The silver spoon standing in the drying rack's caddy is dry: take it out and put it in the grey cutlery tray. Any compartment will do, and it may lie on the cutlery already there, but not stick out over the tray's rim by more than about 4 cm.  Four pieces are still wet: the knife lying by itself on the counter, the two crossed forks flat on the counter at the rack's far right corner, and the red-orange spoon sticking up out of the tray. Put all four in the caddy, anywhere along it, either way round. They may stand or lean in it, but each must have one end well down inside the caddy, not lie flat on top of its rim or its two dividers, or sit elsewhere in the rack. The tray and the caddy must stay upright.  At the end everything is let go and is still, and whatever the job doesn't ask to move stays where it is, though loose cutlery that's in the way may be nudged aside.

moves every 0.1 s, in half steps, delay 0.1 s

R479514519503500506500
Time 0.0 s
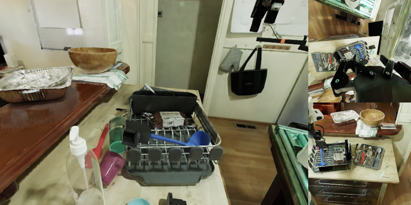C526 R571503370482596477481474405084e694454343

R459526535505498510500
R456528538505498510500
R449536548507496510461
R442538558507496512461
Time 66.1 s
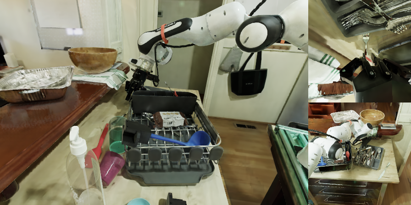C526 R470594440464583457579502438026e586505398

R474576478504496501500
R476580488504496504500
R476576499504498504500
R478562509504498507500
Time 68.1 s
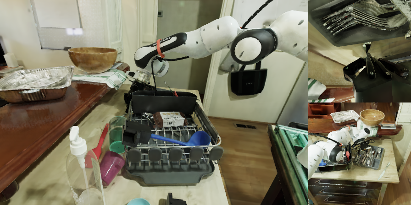C526 R468609436466584459580503440000e584514397

R493528504
R494528503
R496528504
R496514502
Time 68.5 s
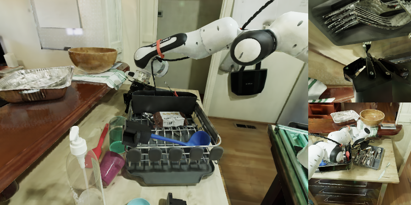C526 R467609436465584459580503440000e584515397

R494502497
R487480493
R480458487501498501500
R489416500510492498500
R499376518520486494500
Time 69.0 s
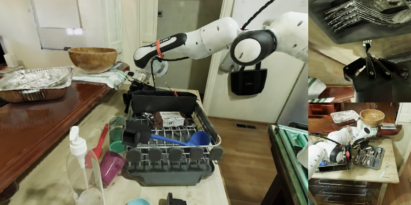C526 R466608436465584459581504441000e583514397

R512344528529482489500
R525330532535478486500
R529338525539476482500
R532352516540476480500
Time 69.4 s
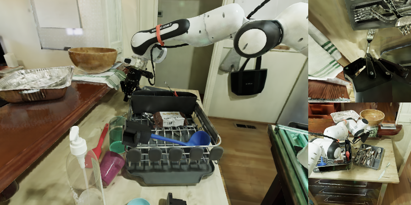C526 R466590440472591470587510452000e583506394

R533368512540476480500
R533376509542476482500
R534378510542476482500
R537376510542474482500
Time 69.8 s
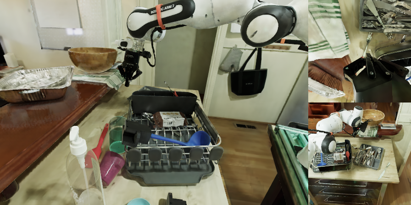C526 R468571443483598489593513467000e583497388

R538376509540474480500
R541376509540472480500
R541386503540472480500
R541398497539472482500
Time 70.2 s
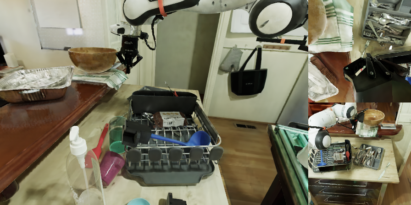C526 R470554445491599510598510483000e584489382

R543418483539472482500
R543432475539472482500
R543452463540472483500
R544466453539472485500
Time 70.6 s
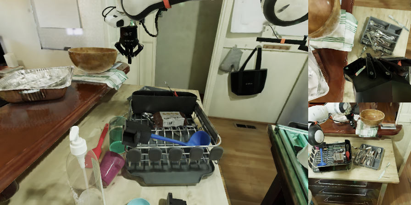C526 R473543444498595532600503499000e585481373

R545478446539472485500
R549486442538472486500
R550488440539474487500
R549490442535476489500
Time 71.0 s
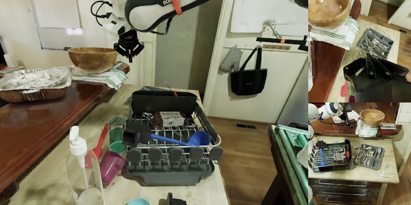C526 R475540437499584554598491515000e589472362

R545490455524484495500
R541490462520486497500
R537486472518488498500
R535486475518488498500
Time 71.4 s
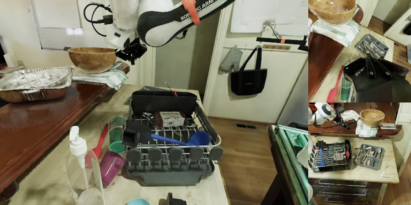C526 R478541430498574567595481524000e593467355

R530486474514490500500
R525488479507494501500
R522486482506496503500
R521484484507496504500
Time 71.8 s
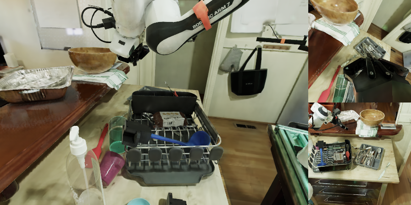C526 R480541427496568573593475528000e596464351

R519484482510494504500
R521486478511492502500
R519488482507496504500
R517488488
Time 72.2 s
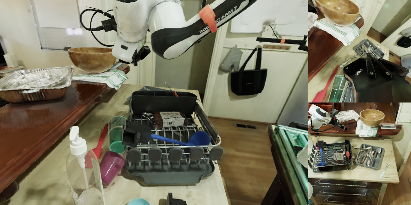C526 R481540425494563577591471530000e597463350

R515486495497500506500
R514484500497502506500
R513484501496502507500
R511484500496502507500
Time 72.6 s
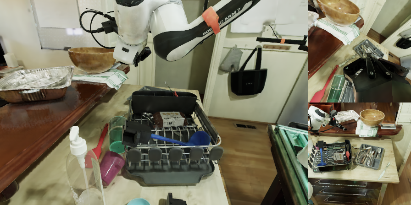C526 R482541424494562578591471530000e598462349

R511486497497500506500
R508490497
R507496496
R503502497
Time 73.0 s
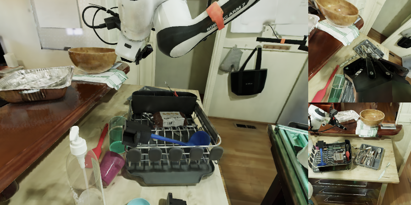C526 R483538424493563577591473531000e600461349

hold
R496502502
R494500503
R494500503
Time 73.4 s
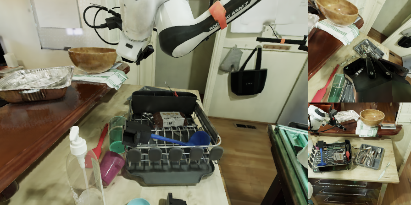C526 R484539423492563577591474531000e601460349

R494500503
R494500503
R494500503
R494500503
R494500503
R494500503
R493500502
R493500502
R496500502
R496500502
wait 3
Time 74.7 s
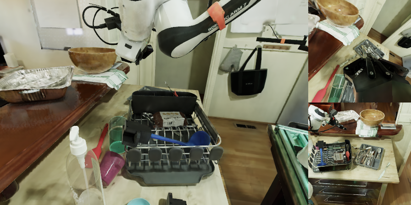C526 R483539424492563578591473531000e600460349

hold
hold
hold
R499502513489508503527
R494502524479514508527
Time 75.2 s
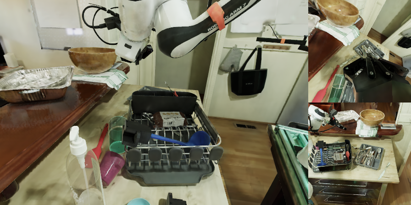C526 R483539424492563577592474531002e600461350

R489504539468520511524
R483504547459524511514
R478506550455524513505
R476506549455526513500
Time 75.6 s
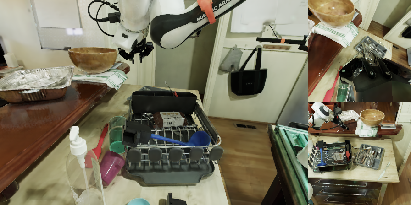C526 R482538430495573568596484524028e598462354

R475508545454526511500
R473510540454526511500
R470512538452524513500
R469516536452524513500
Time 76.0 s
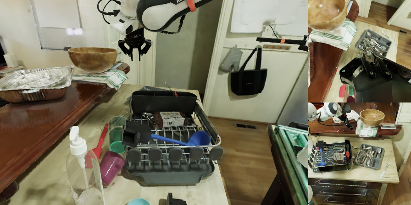C526 R480538439497586551599497511027e594467362

R467526529452524513500
R467536524451524514500
R466552512452524516500
R468564505452522516500
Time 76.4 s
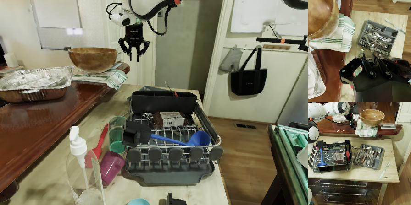C526 R478542445496595531600506496027e590474372

R470578494452524516500
R471588487451524517500
R477562484464518512500
R480562481464520512500
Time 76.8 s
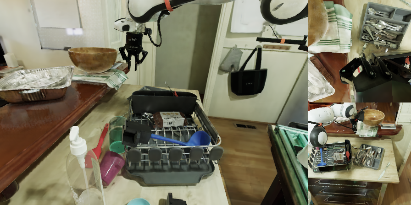C526 R475554447491599511598511483027e587482380

R478564477462522514500
R479548475469518512500
R480558481466520512500
R475566482462522517500
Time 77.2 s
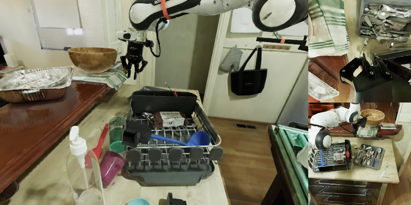C526 R474565445487599497595512472027e586487385

R474552484469520515500
R476562488467522515500
R474568484462524517500
R474550484469518515500
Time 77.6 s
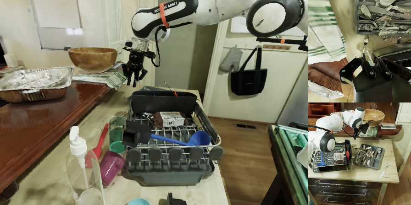C526 R473575444481597483591512461027e586492390

R474552487469518515500
R474546487472518515500
R474542484472518515500
R475534485478514512500
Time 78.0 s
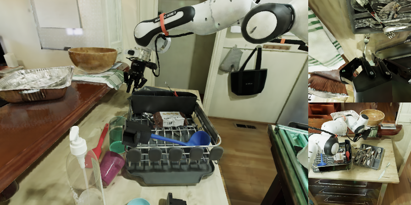C526 R472585443473592472587510451027e586497394

R478528485479512511500
R478520485483510509500
R477514487483510509500
R478510488486508509500
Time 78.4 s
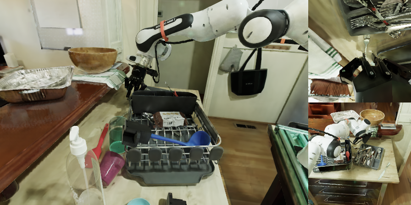C526 R471591443469589466584509446027e586501397

R480508489488508507500
R480508489488508507500
R480508489488506507500
R480506489490506507500
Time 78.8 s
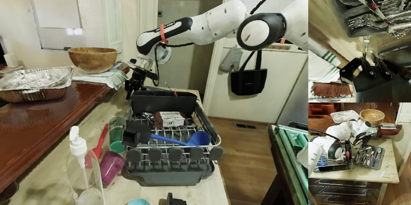C526 R470594442467587464582507443027e586504398

R481500491492506506500
R483494492493504507500
R484490491495504506500
R484488491495502506500
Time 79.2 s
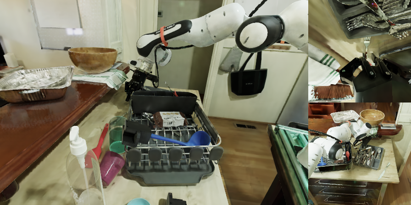C526 R470596442466586463581507442027e586505398

R486488489495502506500
R488490492496502504500
R493494496
R497498497
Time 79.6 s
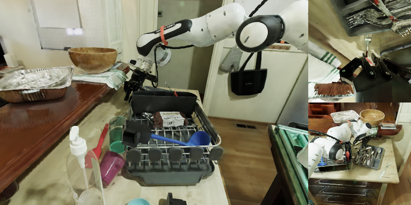C526 R468595441464585461581508441027e586505398

hold
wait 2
R497522492496500502500
R492542482490498505500
R489560479489498506500
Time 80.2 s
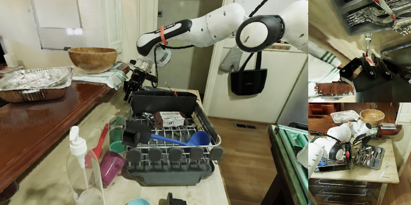C526 R468595440463584460580507441027e586506399

R490564482492498506500
R490550490496496507500
R491540495499496507500
R491530497500496506500
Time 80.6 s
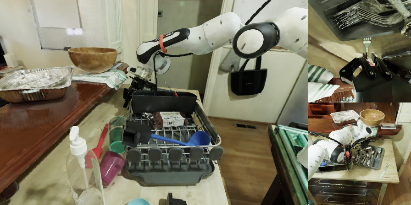C526 R467604437461581456579505440027e586511400

R493522499502496504500
R494520500502496504500
R496520502502496504500
R496520502503494503500
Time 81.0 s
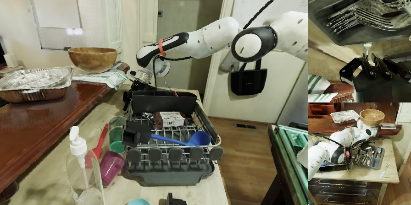C526 R467608437461581456579505439027e585515400

R496518502503494503500
R496516502503494503500
R497516500503494503500
R499514499503494503500
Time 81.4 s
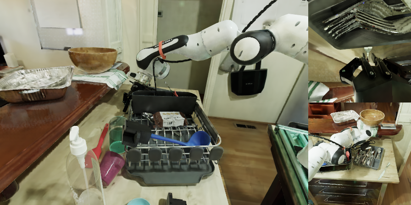C526 R466610437460581456579506439027e585517400

R499510499503494503500
R499506499503494503500
R500506500503494503500
R500506500503494503500
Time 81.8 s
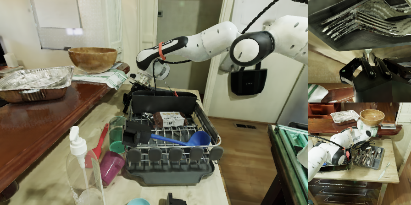C526 R466611437460580456579506439027e585518400

R500506500503494503500
R500506500
R501506499
R501506499
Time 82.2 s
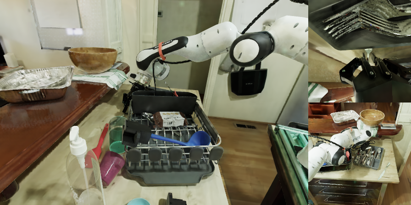C526 R466611437460580456580507441027e585518400

R501506499
R501506499
R504506498500500497473
R504506498500500497473
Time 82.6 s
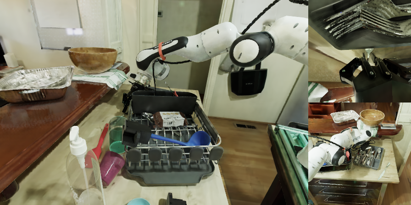C526 R466611437460580456580508441026e585518400

R504506498500500497477
R504506498500500497487
R504506498500500497492
R504506498500500497492
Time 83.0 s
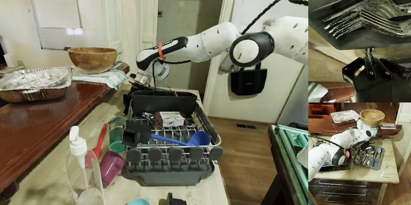C526 R466611437460580456581508441009e585519400

R504506498500500497492
R504506498
R504506498
R504506498
R504506498
R504506498
R504506498
R504506498
R504506498
R504506498
R504506498
R504506498
R504506498
R500494497
R496484493
R491464489
R484446485
R491418495507496496492
R502396504512494493492
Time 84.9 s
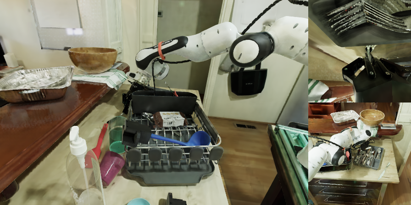C526 R464609436459580456581509442009e585518400

R517374514521488487492
R529362519525486482492
R537358519532484478492
R540358516537482478492
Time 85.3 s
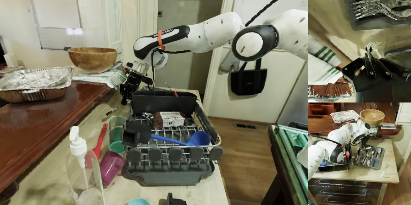C526 R463595439463585462585514449009e585512398

R543364513542480476492
R544370508542478476492
R548374507543480475492
R550374511542480476492
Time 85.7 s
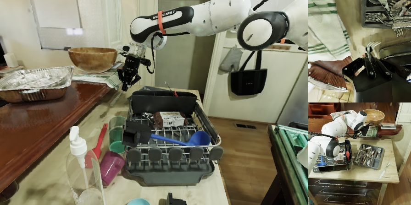C526 R465577442474594477592516463009e584502393

R551374513543480477492
R551372515543480477492
R551374513543478477492
R551378510543476477492
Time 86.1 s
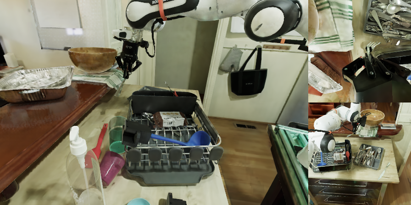C526 R467561444484599496596515478009e584494387

R551390504543476477492
R551402498542476479492
R553420487542476479492
R557434480542476479492
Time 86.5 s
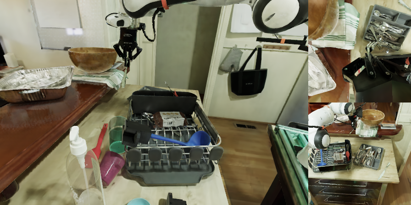C526 R469547444492598518599509495009e584487380

R557450468542476482492
R558462461543476483492
R562474454540476483492
R566480450540478483492
